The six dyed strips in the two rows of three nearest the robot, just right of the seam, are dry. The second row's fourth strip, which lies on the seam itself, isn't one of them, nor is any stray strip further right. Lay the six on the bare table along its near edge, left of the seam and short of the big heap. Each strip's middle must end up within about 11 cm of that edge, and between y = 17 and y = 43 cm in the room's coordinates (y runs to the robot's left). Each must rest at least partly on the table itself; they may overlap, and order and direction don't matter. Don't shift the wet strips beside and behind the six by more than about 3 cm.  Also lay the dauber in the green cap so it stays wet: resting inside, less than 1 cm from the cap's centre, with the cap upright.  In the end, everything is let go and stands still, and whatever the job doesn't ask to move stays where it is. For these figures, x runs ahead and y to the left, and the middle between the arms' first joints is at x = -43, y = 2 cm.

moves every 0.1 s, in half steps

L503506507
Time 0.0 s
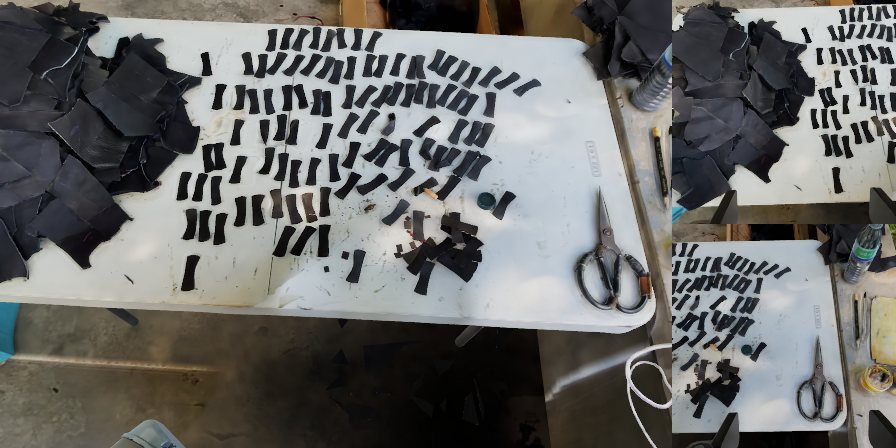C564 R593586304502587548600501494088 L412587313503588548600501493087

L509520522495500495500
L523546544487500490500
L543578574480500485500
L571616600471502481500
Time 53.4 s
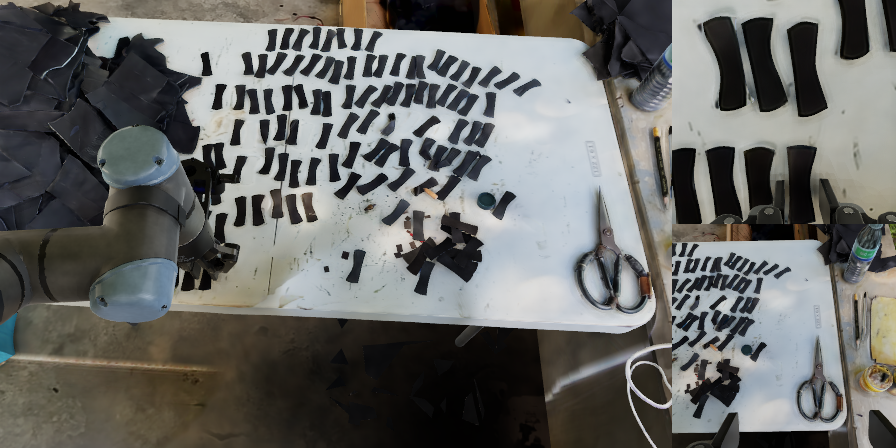C564 R593586304502587548600501494088 L448685318500600496600500491026

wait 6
L500490500
L500480500
L500474500
L502468502
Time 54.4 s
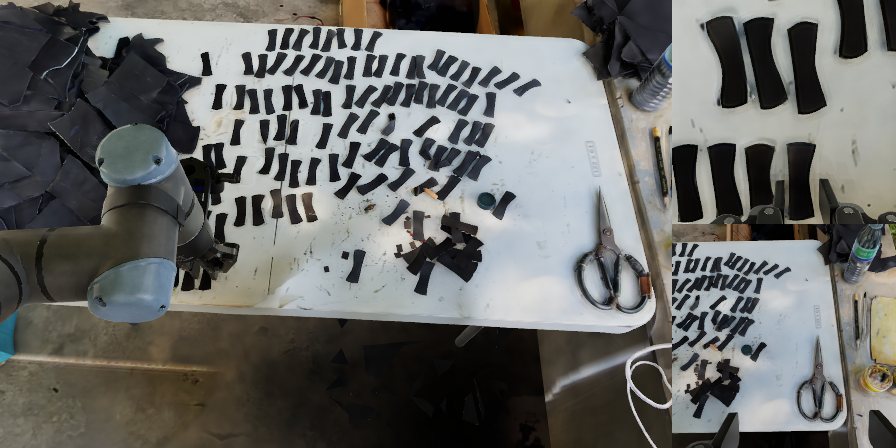C564 R593586304502587548600501494088 L448684318500600496600500491026

L502474502
L502480502
L500488502
L500492502
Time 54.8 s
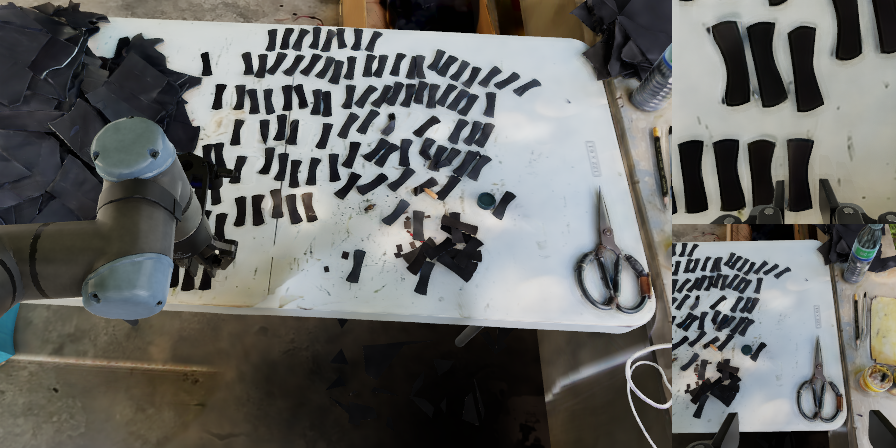C564 R593586304502587548600501494088 L448681318500600496600500491026

L500496502
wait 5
L507498507
L526496528500492500500
L557494560500484500500
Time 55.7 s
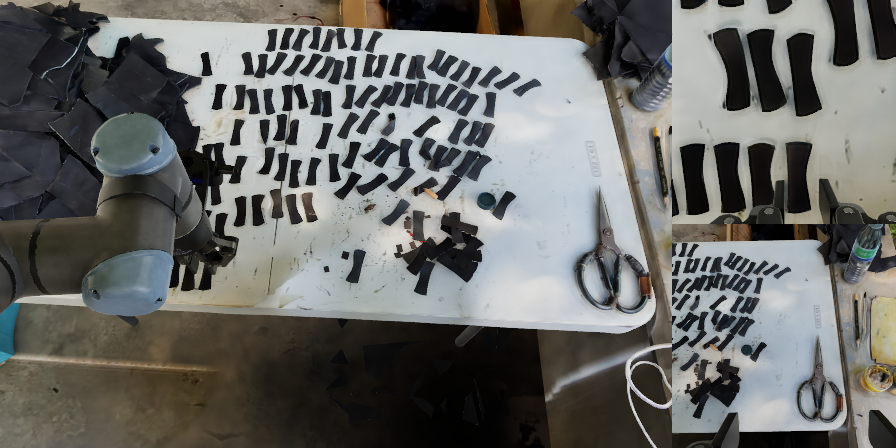C564 R593586304502587548600501494088 L449680319500600497600500492026

L595494592500476502500
L631496616500468502500
L666502630500462502500
L688508629500460502500
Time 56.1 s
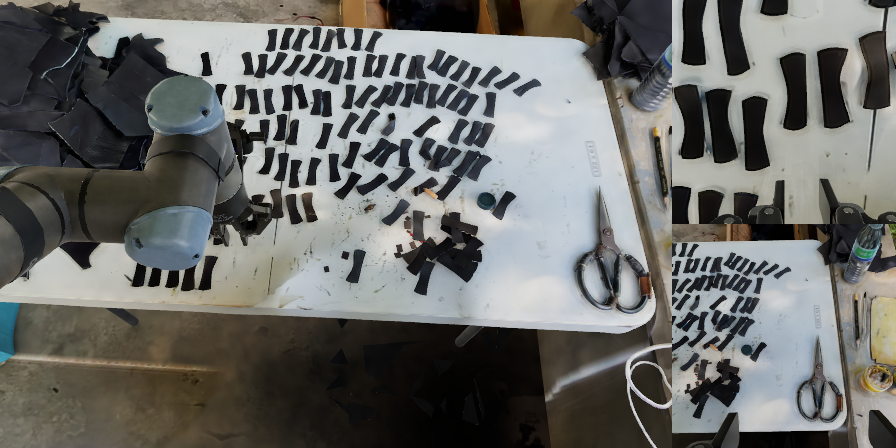C564 R593586304502587548600501494088 L460679330500600497600500502026

L696514616500460502500
L683518594498464500500
L647518566498472500500
L601514540498482500500
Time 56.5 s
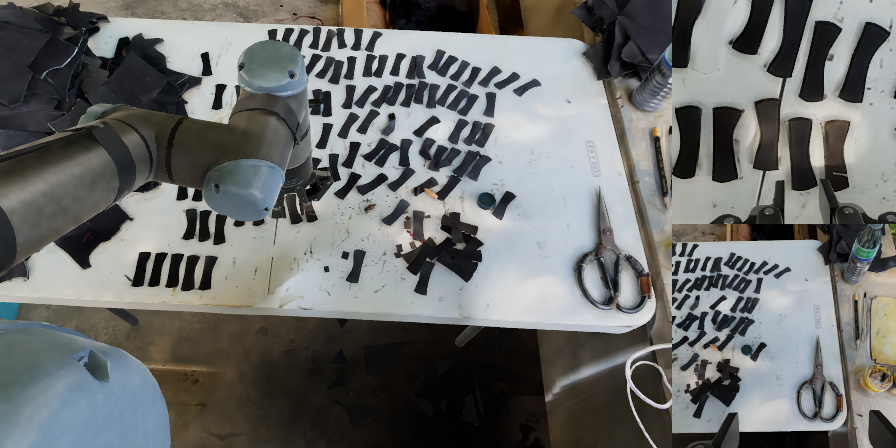C564 R593586304502587548600501494088 L483681345500600497598501519026

L561510522500490500500
L533508509
L516506503
L508504501
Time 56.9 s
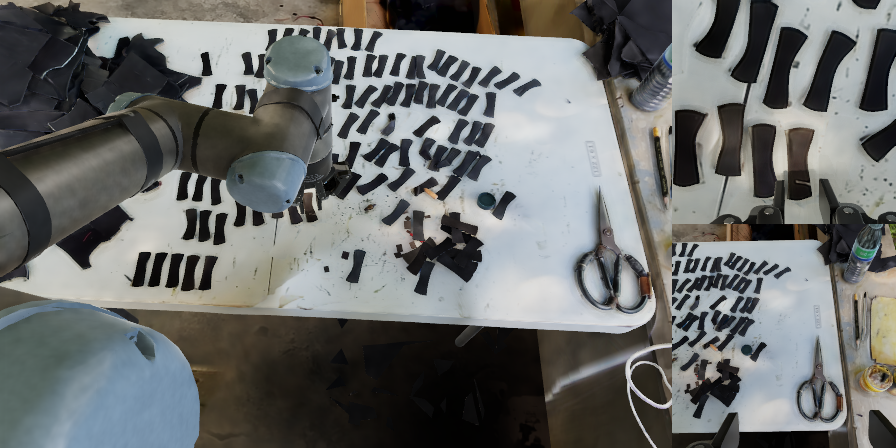C564 R593586304502587548600501494088 L489681347500600497598501522026

L504504501
hold
hold
hold
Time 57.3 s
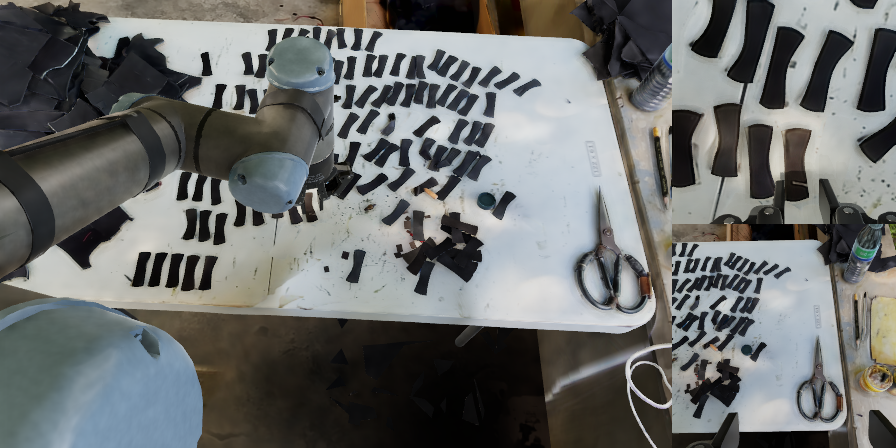C564 R593586304502587548600501494088 L489682347500600497598501522026

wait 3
L497502504
L497506508
L496508512
L496508514
L496508514
L496508514500502500500
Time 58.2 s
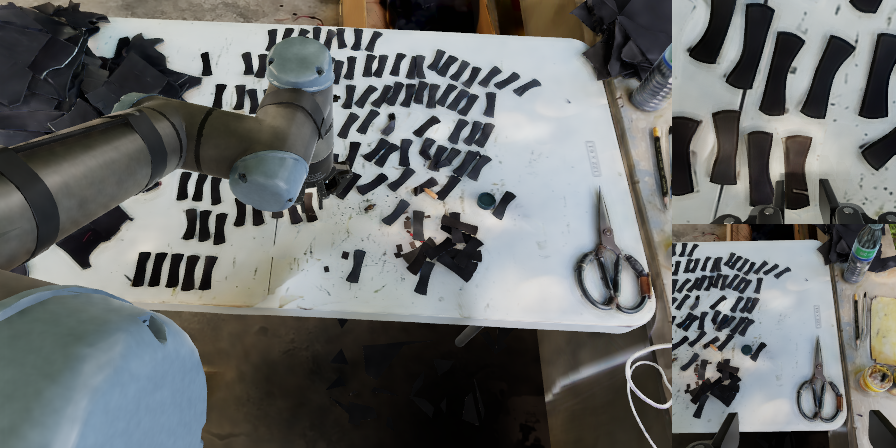C564 R593586304502587548600501494088 L489683348500600496598501522026

L496508512
L496508512
L496508510
L496506510
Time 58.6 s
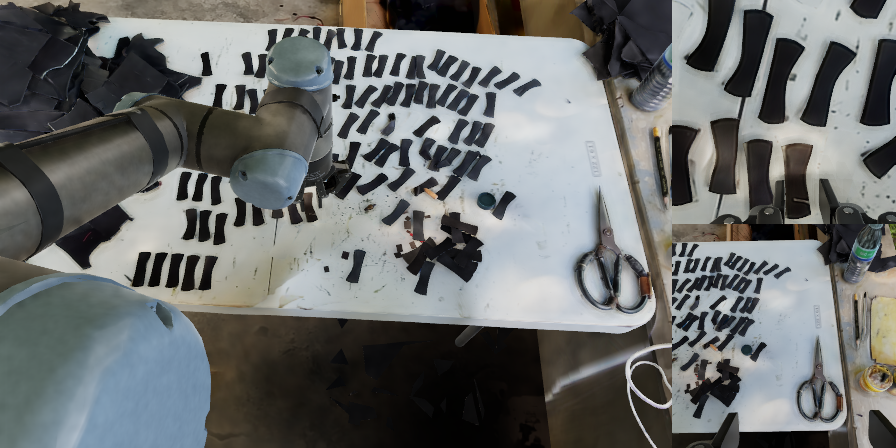C564 R593586304502587548600501494088 L489684349500600496598501521026

L496506510
L497504508500502500500
L497506508
L499506506
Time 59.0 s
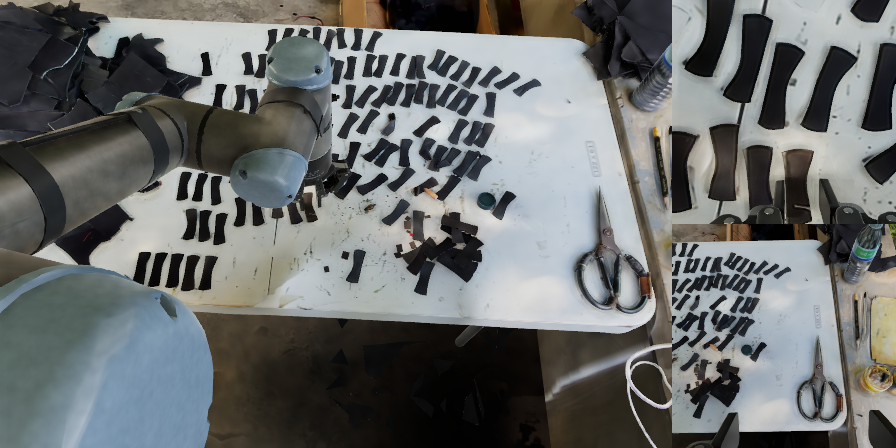C564 R593586304502587548600501494088 L488685350500600496598501521026

L499506506
L499506506
L497506506
L497506506
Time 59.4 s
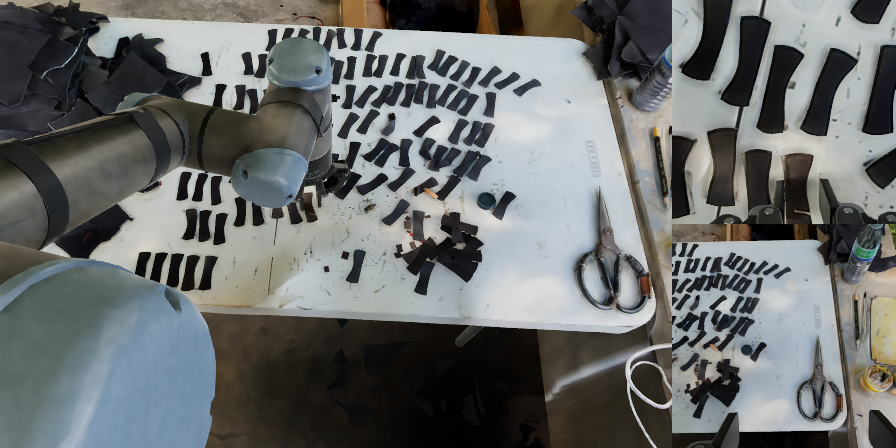C564 R593586304502587548600501494088 L488686350500600496598501520026

L497508504
L497508504
L500506502
L500506502
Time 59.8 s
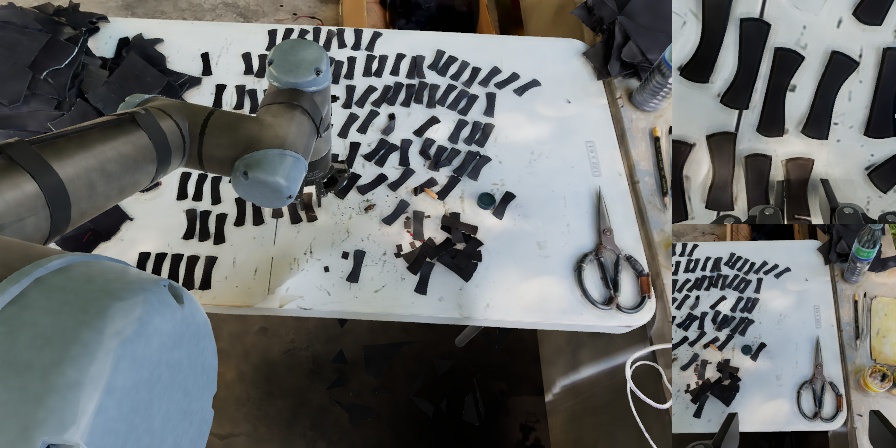C564 R593586304502587548600501494088 L488686351500600496598501520026

hold
hold
hold
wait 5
L498500500500500500474
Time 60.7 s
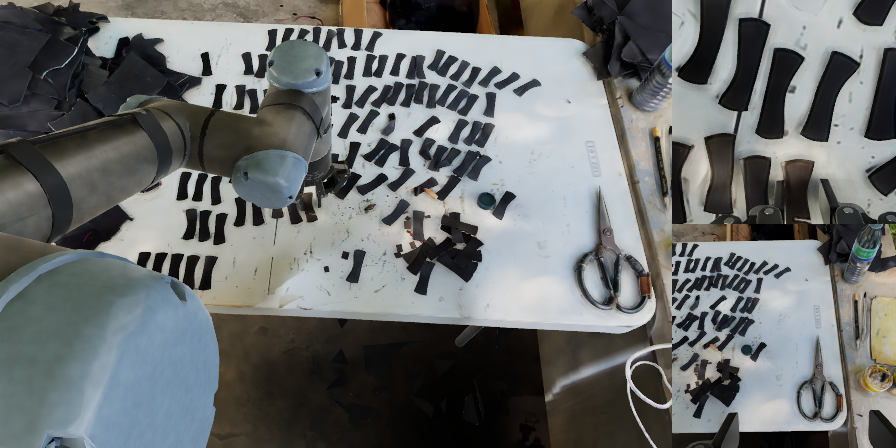C564 R593586304502587548600501494088 L488687351500600496598501520026

L498500500500500500474
L498500500500500500474
hold
L500500498500500500481
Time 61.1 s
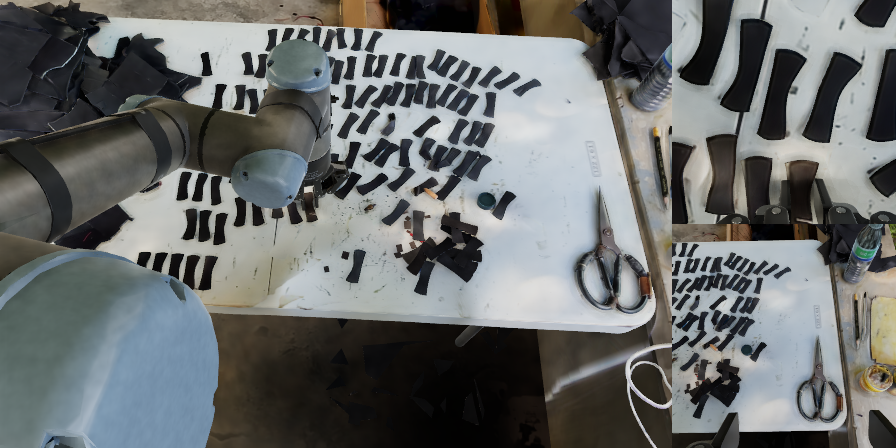C564 R593586304502587548600501494088 L488687351500600497598501520019

L500500498500500500481
L500500498500500500481
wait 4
L500488498
L500478498
L500466498
L502456500
L502462502
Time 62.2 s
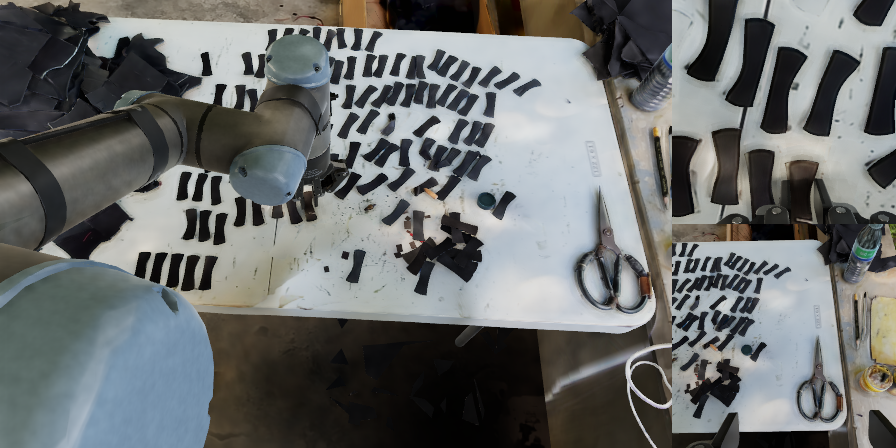C564 R593586304502587548600501494088 L488684350500600496598501520019

L502472502
L502482502
L502488502
L502492502
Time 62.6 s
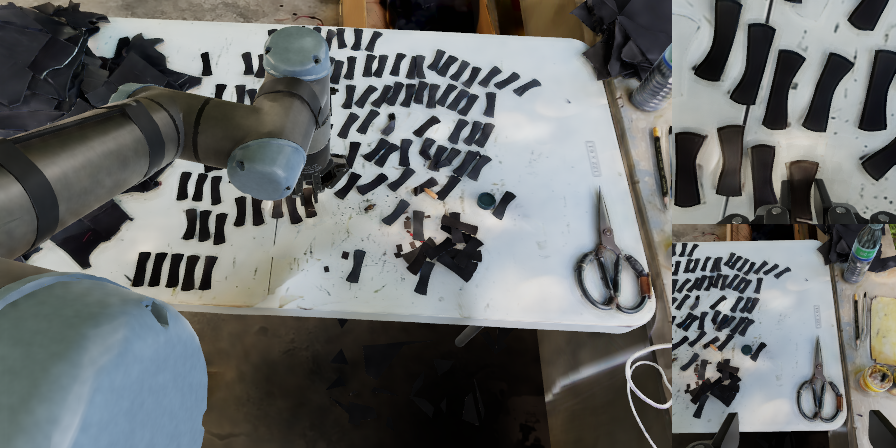C564 R593586304502587548600501494088 L488682350500600496598501520019

L502496502
hold
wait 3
L483500489500504500490
L438494460500512500490
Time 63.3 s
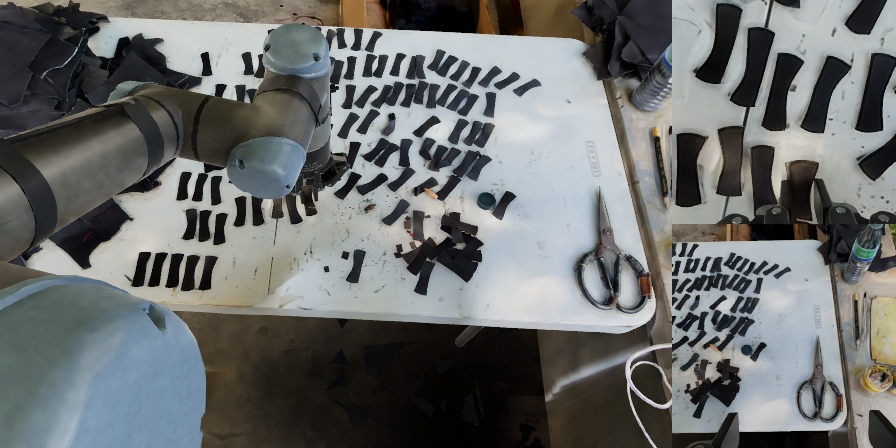C564 R593586304502587548600501494088 L488681350500600497598501520019

L380490414498524500490
L331486368498534498490
L306492329498542498490
L347496356500534498490
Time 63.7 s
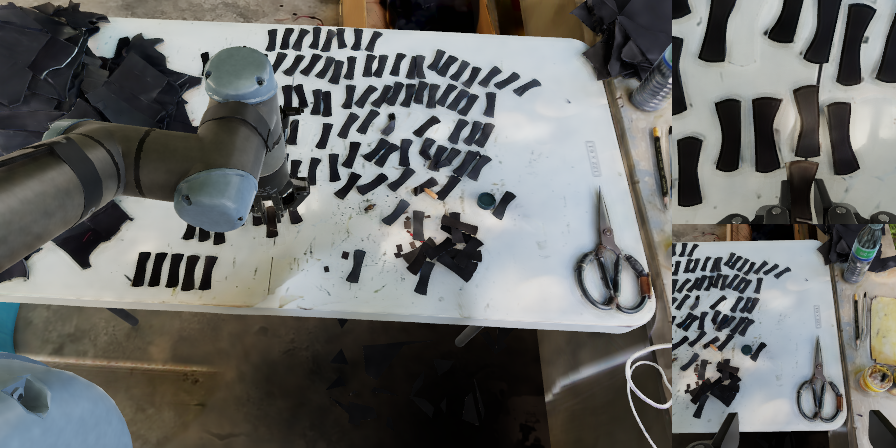C564 R593586304502587548600501494088 L470679338500600496600500508019

L366504353500532498490
L400508381500526500490
L431508414500518500490
L456506444500512500490
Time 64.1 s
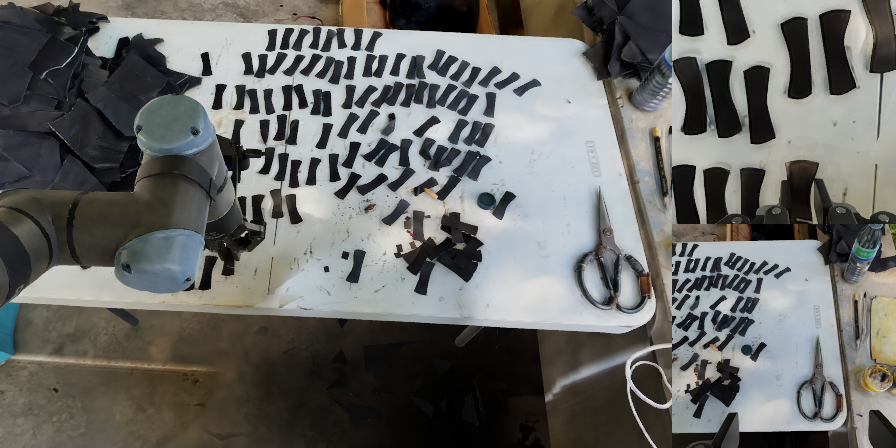C564 R593586304502587548600501494088 L457680323500600496600500496019

L477504468
L488502484
L493500491
L497500495
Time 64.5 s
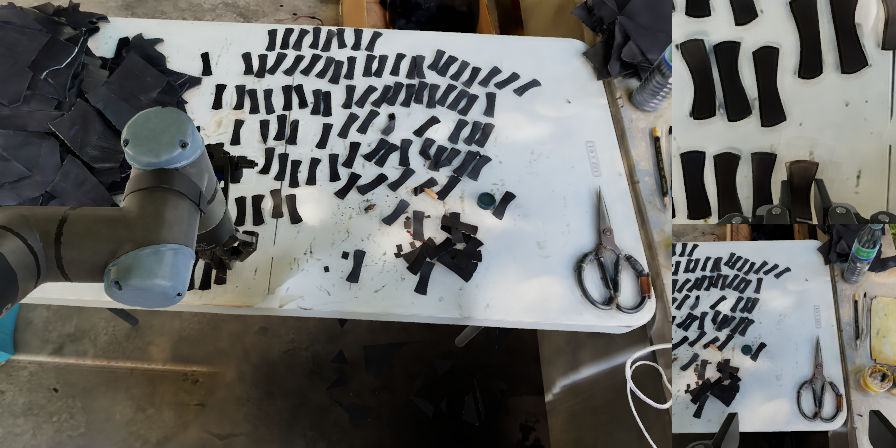C564 R593586304502587548600501494088 L455680320500600497600500494019

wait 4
L500506500
L500512500
L500518500
L500522500
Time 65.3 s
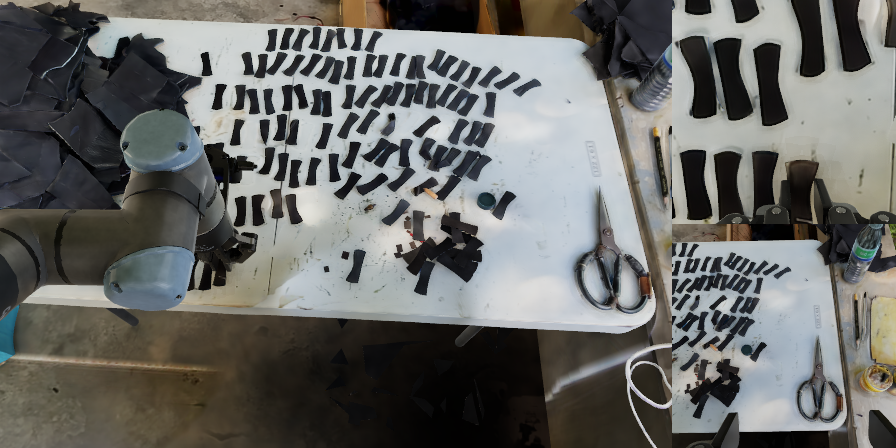C564 R593586304502587548600501494088 L455681320500600497600500494019

L500518500
L500518500
L500518500
L500516500
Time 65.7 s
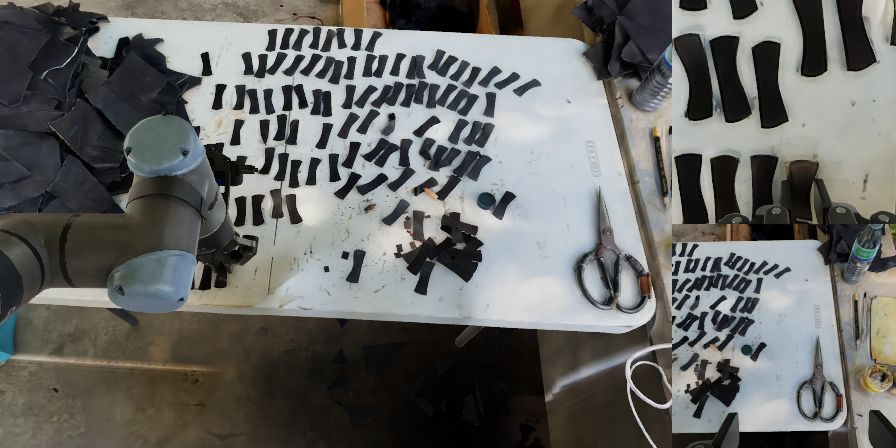C564 R593586304502587548600501494088 L455683320500600497600500494019

L500514500
L500514500
L502510500500500500514
L502508500500500500511
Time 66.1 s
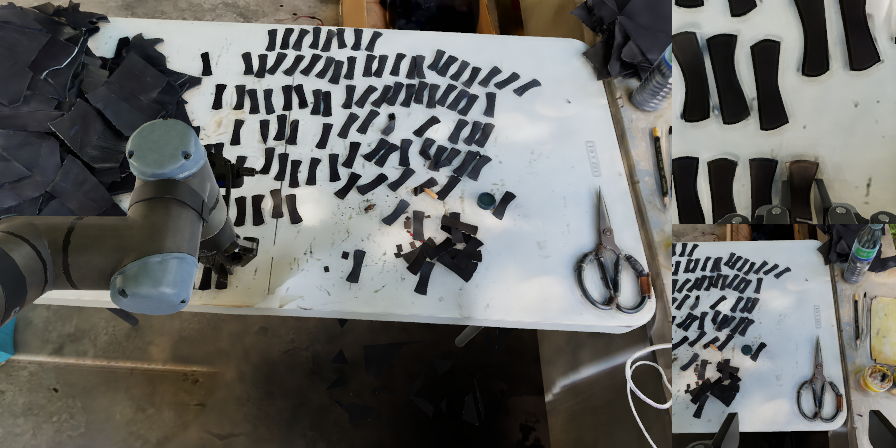C564 R593586304502587548600501494088 L455684320500600497600500494019

L502504500500500500511
L500504500500500500511
L500502500
hold
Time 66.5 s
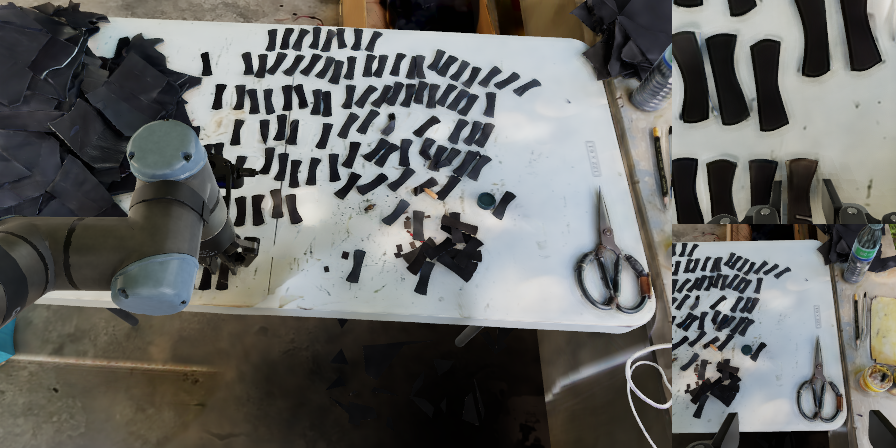C564 R593586304502587548600501494088 L455685320500600497600500494030

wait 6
L500490500
L500480500
L500472500
L502466502
L502474502
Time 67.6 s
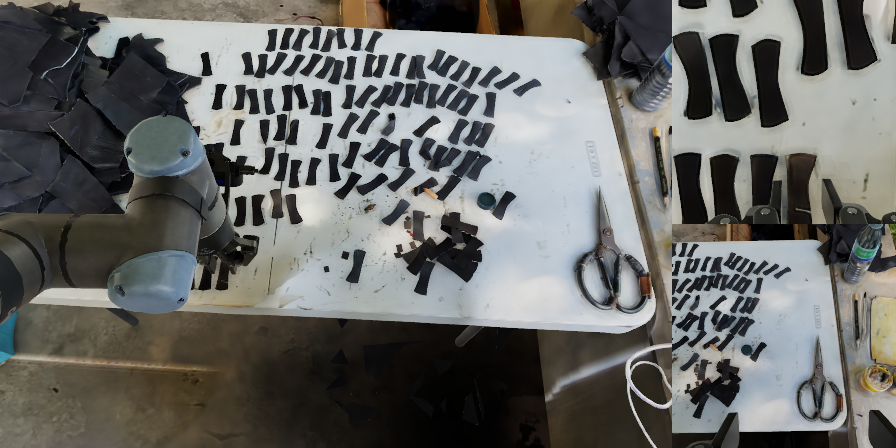C564 R593586304502587548600501494088 L455683320500600496600500494030

L502480502
L500488502
L500492502
L500496502
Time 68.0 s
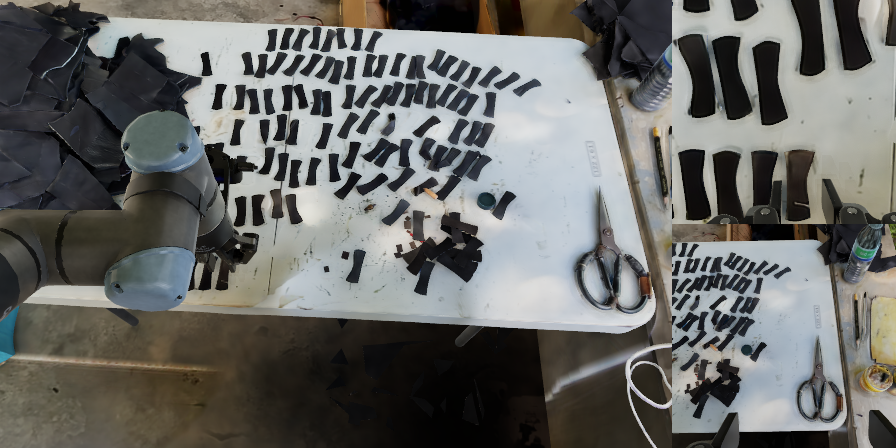C564 R593586304502587548600501494088 L455681320500600496600500494030

L500496502
hold
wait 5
L505500505500496500500
L519500519500490500500
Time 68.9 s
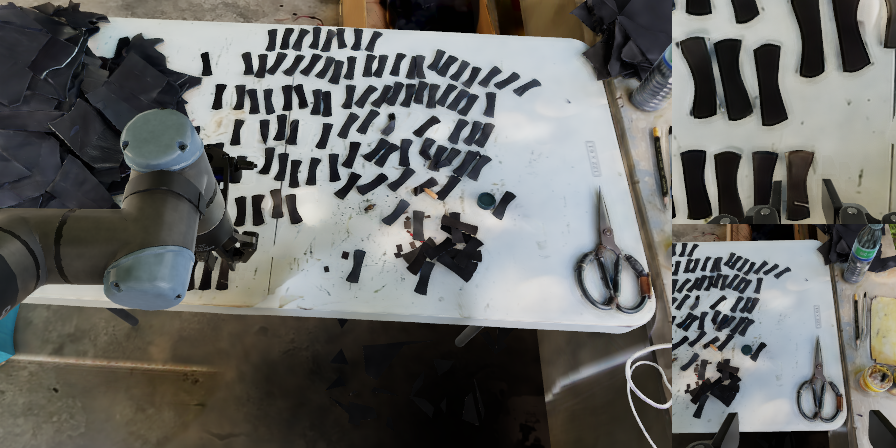C564 R593586304502587548600501494088 L455680320500600497600500495030

L543498537500480502500
L570500558500470502500
L598500574500460502500
L618502584500454502500
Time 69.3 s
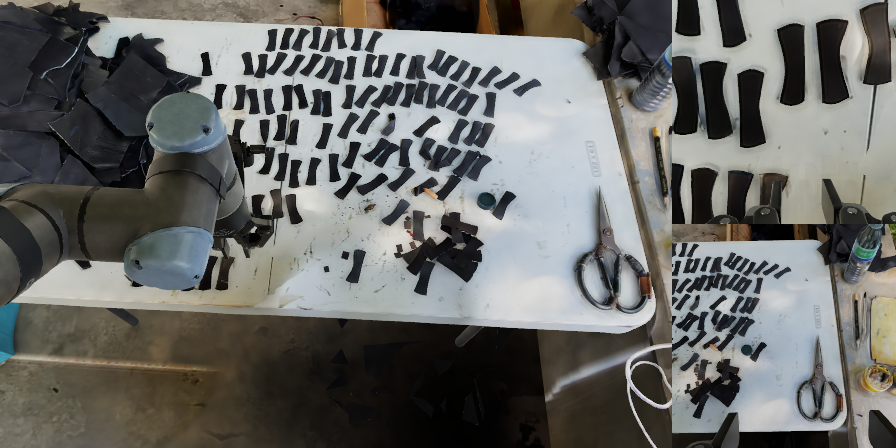C564 R593586304502587548600501494088 L462680326500600497600500506030

L632506584500452502500
L634508576498452502500
L623510564498458500500
L600510546498466500500
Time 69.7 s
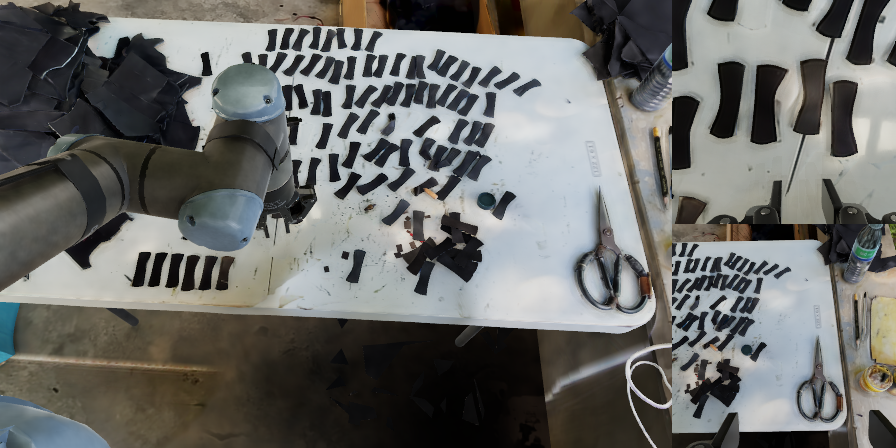C564 R593586304502587548600501494088 L477680336500600496597501525030

L568508529500478500500
L542506517500486500500
L521506507500494500500
L512504502
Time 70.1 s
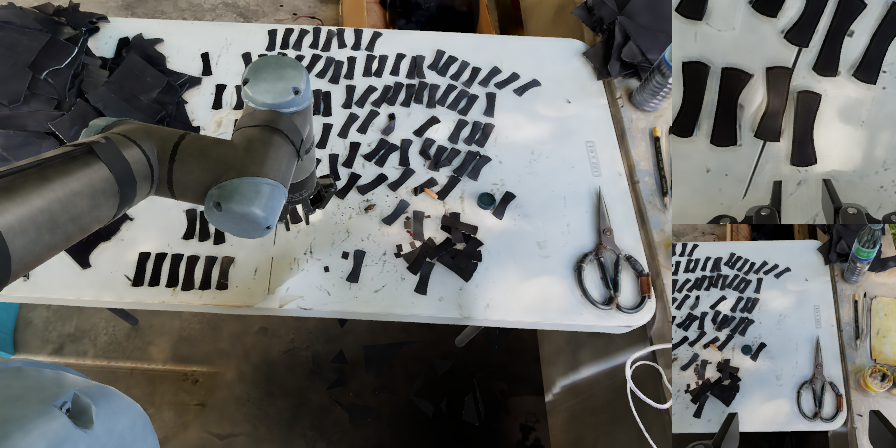C564 R593586304502587548600501494088 L483681339500600497595501532030

L506504501
L504504499
hold
hold
